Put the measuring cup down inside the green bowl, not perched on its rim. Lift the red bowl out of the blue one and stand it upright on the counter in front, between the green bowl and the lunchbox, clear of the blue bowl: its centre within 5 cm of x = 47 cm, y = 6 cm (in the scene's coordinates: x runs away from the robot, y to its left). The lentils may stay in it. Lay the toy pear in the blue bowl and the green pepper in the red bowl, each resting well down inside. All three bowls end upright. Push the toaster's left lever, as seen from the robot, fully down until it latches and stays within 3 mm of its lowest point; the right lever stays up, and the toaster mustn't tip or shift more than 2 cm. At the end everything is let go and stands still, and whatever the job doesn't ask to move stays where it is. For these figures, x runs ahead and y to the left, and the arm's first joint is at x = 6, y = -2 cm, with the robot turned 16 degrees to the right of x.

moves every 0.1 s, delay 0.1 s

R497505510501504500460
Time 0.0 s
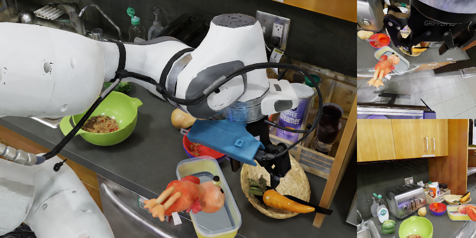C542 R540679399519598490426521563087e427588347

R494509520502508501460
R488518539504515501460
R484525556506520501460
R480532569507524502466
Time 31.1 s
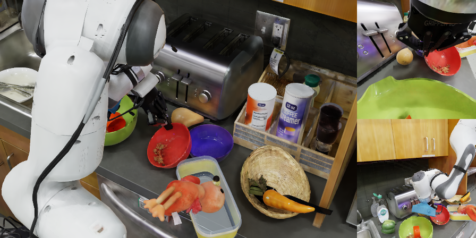C542 R495729491549587498508498600003e470591405

R495487499
R492484498497501507497
R489483495495502512497
R488484493493502516497
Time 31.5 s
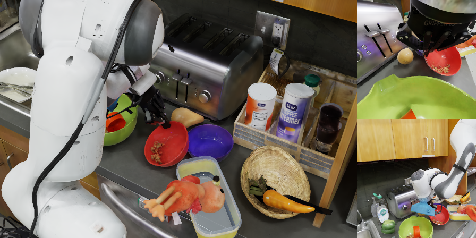C542 R493727491547588498508498600003e469591404

R489486492493502517497
R488491492493502518497
R487494491493503519497
R486498491492503520497
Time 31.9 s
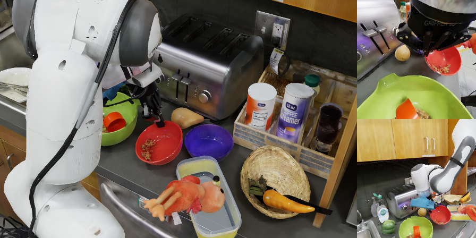C542 R489725489532594491511506599003e468589401

R487499491492502520497
R487501491491502520497
R486503492491502520497
R485505493492502519497
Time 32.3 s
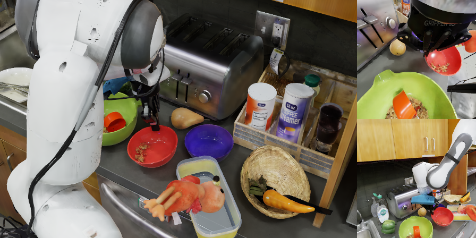C542 R485725485515598484513514598003e470589400

R484507494493502518497
R488505498494501514497
R491501501496501510497
R494498504497500508497
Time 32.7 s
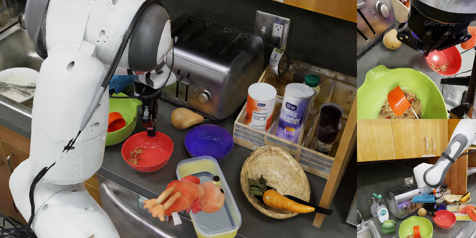C542 R483727482504598479513521597003e472590401

R495497504498500506497
R496496503498500506497
R496496503498500505497
R498497503499500505497
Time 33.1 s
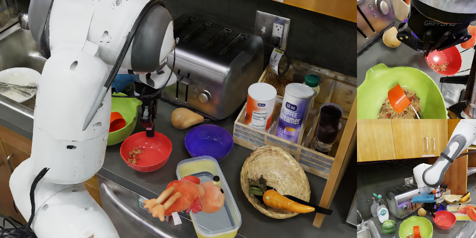C542 R482727482501597478512522597003e473591402

R499498503499500503497
hold
hold
hold
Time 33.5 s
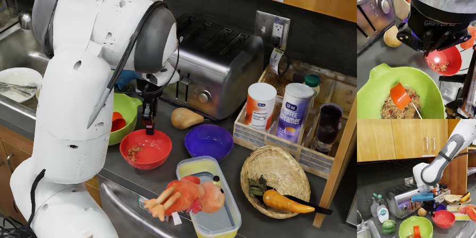C542 R481727483497597477511523597003e474591402

hold
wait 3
R501507500503500499497
R501515501506500499497
R501523501508500499497
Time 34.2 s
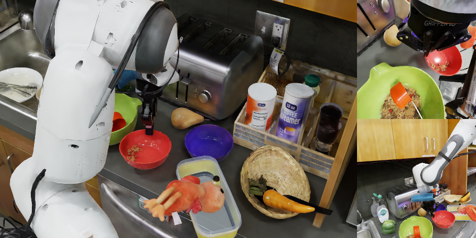C542 R481727483497597477511523597003e475592403

R502530500509500499497
R504530497507500498497
R505527496505500497497
R505519497503500497497
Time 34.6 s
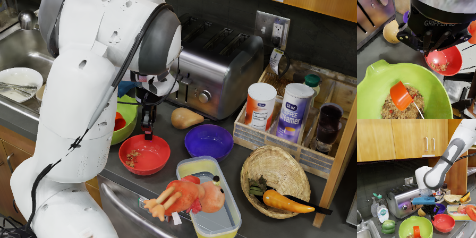C542 R480733483496598482511518598002e476592403

R504513499503500497497
R503508501503500497497
R504506501503500496497
R504505501503500496497
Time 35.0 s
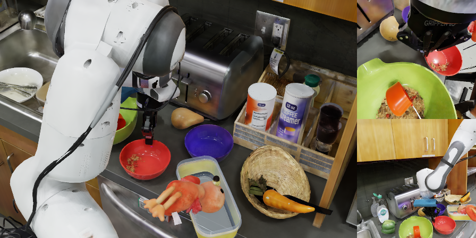C542 R480736483495598482511518598002e478593404

R504505501503500496497
R502505500502500497497
R501503499
hold
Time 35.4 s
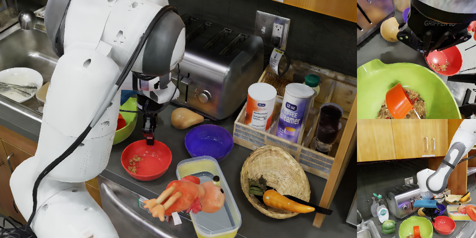C542 R481737483497599484511516598002e478593405

hold
hold
hold
R501499499501500500540
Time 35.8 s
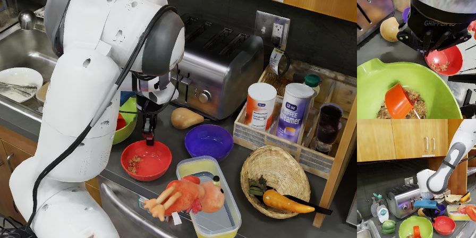C542 R481737483498599484511516598002e478593405

R501499499500500500540
R500499499500500500540
R500498499500500500540
R502491502502499499540
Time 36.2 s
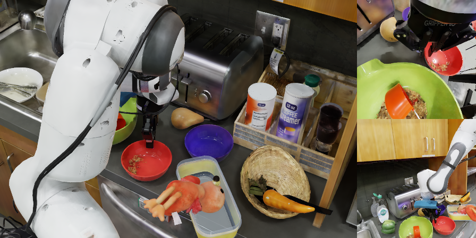C542 R481737483498599485511515598028e477593404

R503484504503497498540
R511479514508493495540
R518476524511488492534
R527477535515483488525
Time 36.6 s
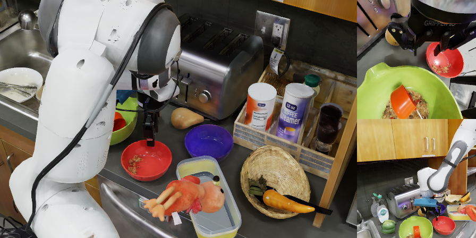C542 R483734486502599490509510599064e476592403

R534479542517479486515
R535483542517479485507
R533487541515480486500
R526491533511485489500
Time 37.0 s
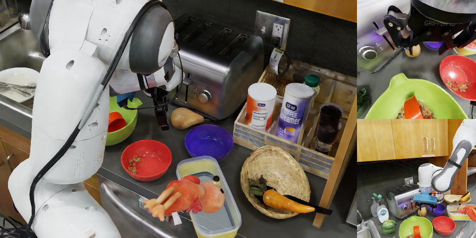C542 R493727499517598510490491599084e474591401

R520494528508489491500
R512497520505494495500
R507500515502497497500
R503502511
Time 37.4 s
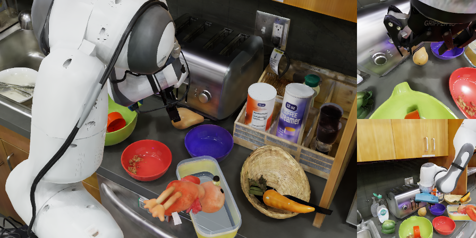C542 R499724504524595521477484596085e474591402

R503503510
R503504509
R504504508
R503505507
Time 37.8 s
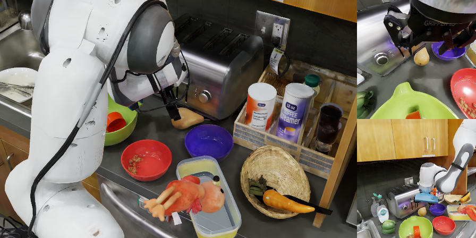C542 R499724506525594522476484596085e474591402

R502505505
R501504502
hold
hold
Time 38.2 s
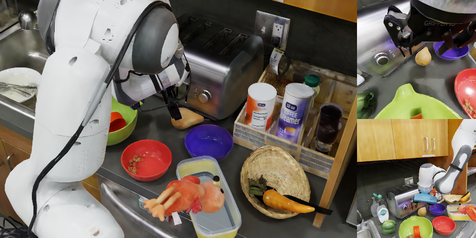C542 R499725507524594522476483596085e475592404

R501498498
R501498498
R500498498
R500498498
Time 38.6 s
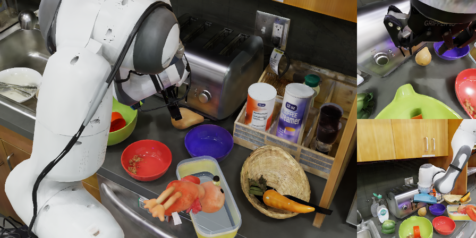C542 R499726507524595522476484596085e476592404

R500498498
R500498498
R500498498
R500498498
R503506502
R506515506
R507524508
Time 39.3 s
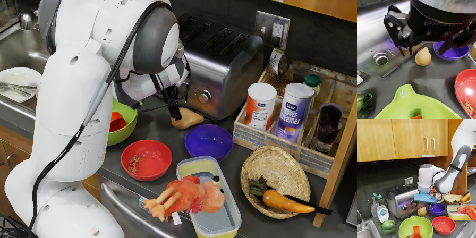C542 R500726507525594522476484596085e476593405

R507532511
R506537513
R506539515501500503500
R504535513502500503500
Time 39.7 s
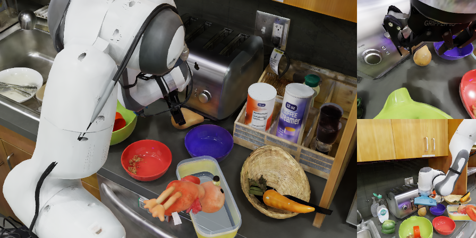C542 R503732508527594520477486596085e478596408

R501531512502499503500
R499522510503499503500
R497515509503499503500
R496509509503499503500
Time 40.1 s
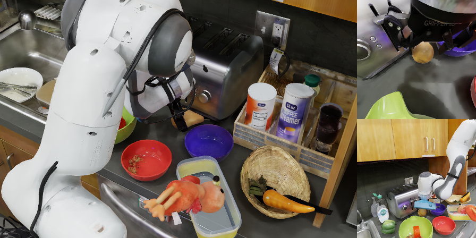C542 R504739508527594519478487597085e481600413

R496506508503498503500
R496506507503498503500
R496507506502498503500
R497507505502499503500
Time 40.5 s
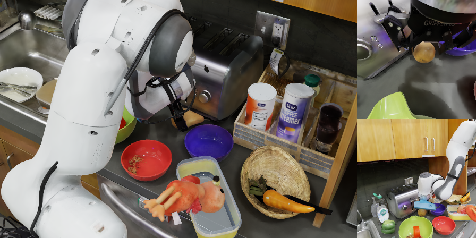C542 R504739510526594521477485596085e481600413

R498506504
R499503503
hold
hold
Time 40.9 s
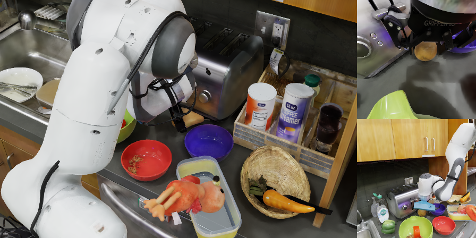C542 R503741511524595522477483596085e482602414

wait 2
R500499498
R500499498
R500499498
R500499498
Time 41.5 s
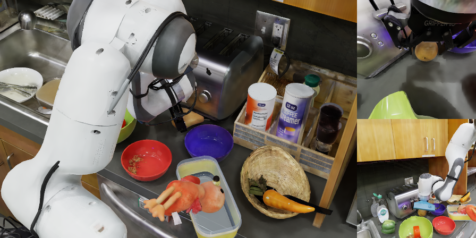C542 R504741511524594522477483596085e482602415

R500499498
R500499498
R500499498499500500460
R500499498499500500460
R500498498499500500460
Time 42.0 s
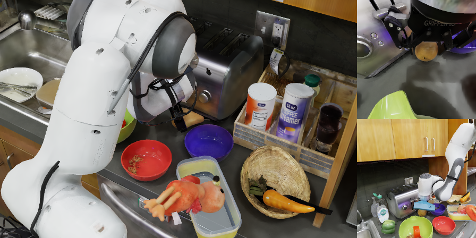C542 R504741511524594522476483596077e482602415

R500498498500500500460
R500498498500501500460
R499499498499501500460
R499492496499501500460
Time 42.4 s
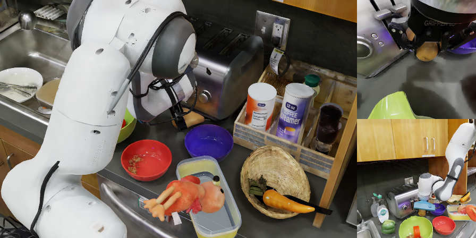C542 R504741511524594522476483596059e482602414

R499484495499501500460
R499471492
R499461488
R499460486
